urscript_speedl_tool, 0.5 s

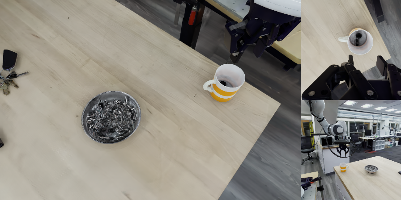R 196 368 296, 0 100 0, 96 0 29, 49. Camera 548, -1 89 46, 100 1 0

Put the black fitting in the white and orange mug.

halt
